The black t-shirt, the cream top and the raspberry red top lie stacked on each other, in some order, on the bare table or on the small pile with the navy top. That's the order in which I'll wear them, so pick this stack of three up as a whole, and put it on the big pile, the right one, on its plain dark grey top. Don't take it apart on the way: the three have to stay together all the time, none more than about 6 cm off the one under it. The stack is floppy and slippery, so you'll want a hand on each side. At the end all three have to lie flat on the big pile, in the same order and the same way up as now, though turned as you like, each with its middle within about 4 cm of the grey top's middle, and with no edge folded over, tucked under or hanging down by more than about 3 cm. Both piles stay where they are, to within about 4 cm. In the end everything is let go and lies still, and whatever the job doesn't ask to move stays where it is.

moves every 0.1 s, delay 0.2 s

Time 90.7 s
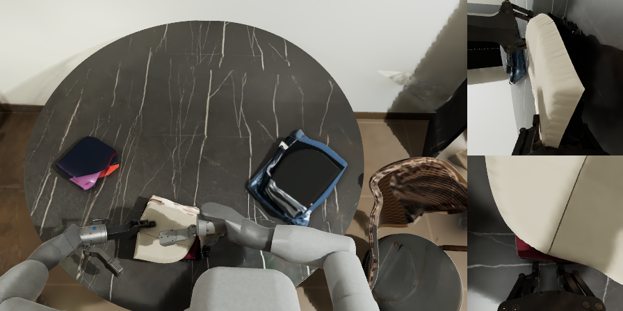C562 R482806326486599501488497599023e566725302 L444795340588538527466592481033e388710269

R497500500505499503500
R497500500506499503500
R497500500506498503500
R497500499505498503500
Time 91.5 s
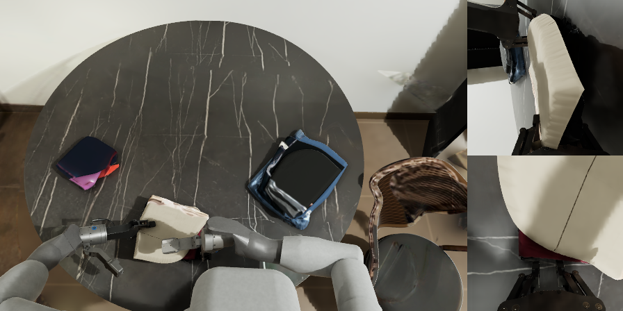C562 R482807326479597515486482597023e572731298 L444795340588538527466592481033e388710269

R499500500506498502500
R499500499505498502500
R499500499505498503500
R498501499506498503500
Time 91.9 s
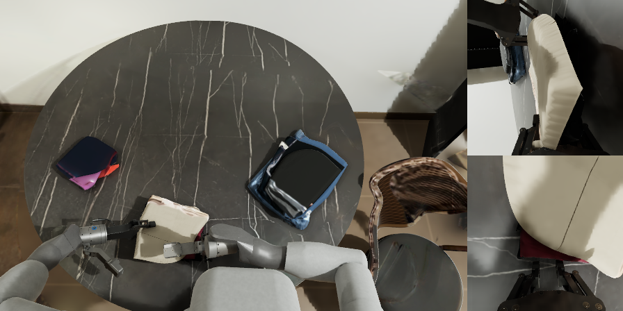C562 R482807327476595521485475596023e575733296 L444795340588538527466592481033e388710269

R498501499506499503500
R499501499505498503500
R499500499505498503500
R499500500505498502500
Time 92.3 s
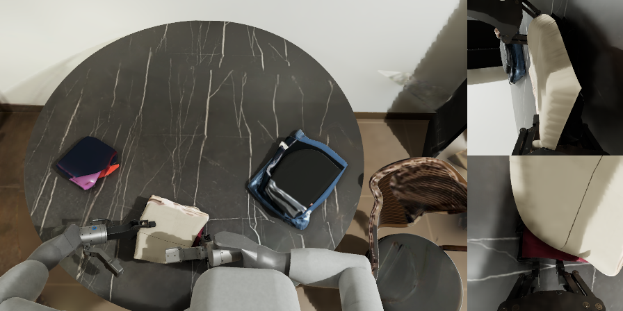C562 R482808327473592528485467593023e578736293 L444795340588538527466592481033e388710269

R499501499504498502500
R499500499504499502500e504508491
Re502506493
R498500498
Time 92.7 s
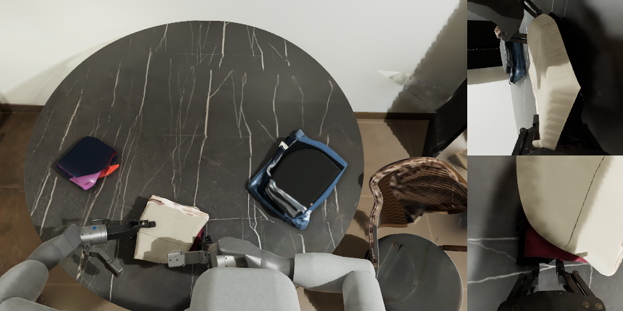C562 R482808327469589534484460590023e580737291 L444795340588538527466592481033e388710269

hold
hold
hold
R504499499
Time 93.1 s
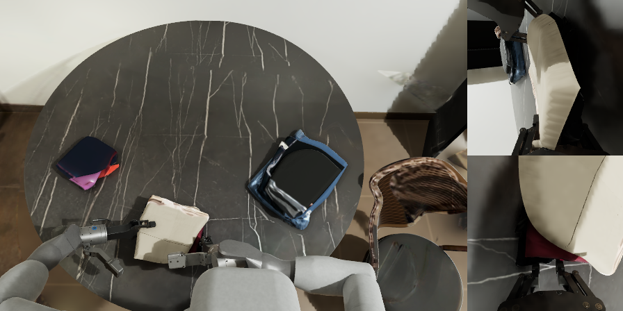C562 R482808327468588535484459590023e581739289 L444795340588538527466592481033e388710269

R509499499
R511499500
R512502501495501497500 L499500499500499500500
R511504500490502495500 L498500498500498500500
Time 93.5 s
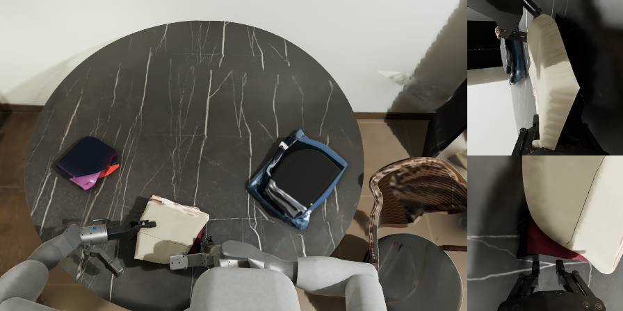C562 R483807326467588535484459590023e582738289 L445795340589538527466592481033e388710268

R509502505491503494500 L497501495500496500500
R507502505492503494500 L496501494500494501500
R506503504493503495500 L496501492500495501500
R506503504496502496500e495498503 L496501494500497501500
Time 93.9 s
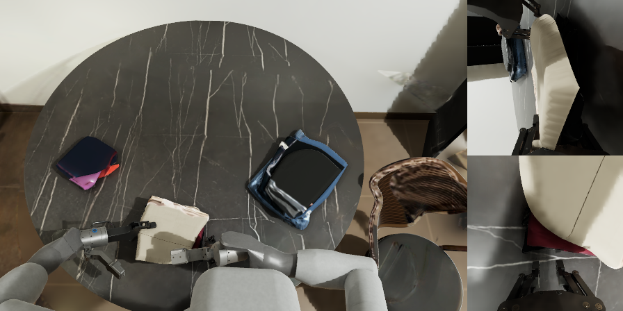C562 R485808325473593524484471594023e581735292 L445795339588537530468592480033e387709267

R506503503496502497500 L496501495500497501500
R505503501495502497500 L496501495500496501500
R506503502496502497500 L496501495500496500500
R506502503497502497500 L497501495500497500500
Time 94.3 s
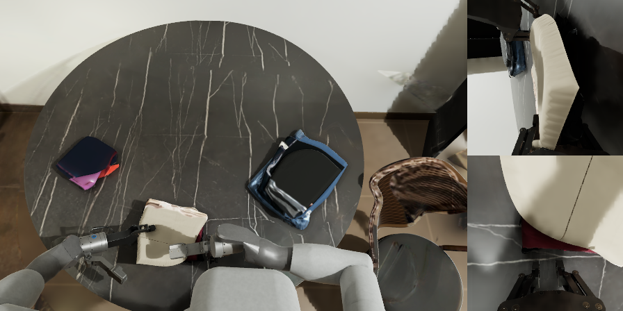C562 R486808325476596518484478596023e578734294 L444795337586537534468592478033e386707265

R506503502496502497500 L497501496499497501500
R505503502496501497500 L497501496499497501500
R505503503 L497500497
R505503503499501498500 L497501497500498501500
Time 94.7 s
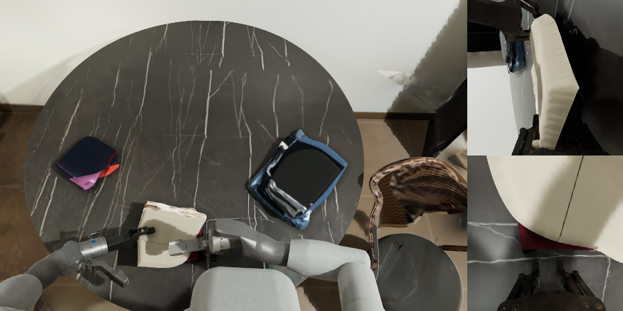C562 R486808325480597512485485598023e576732296 L444795335584537539470592476033e385705263

R505503501498501498500 L497501498
R505503501497502497500 L497501497500498501500
R505502502496502497500 L497501497500497501500
R505502502497501497500 L497501497
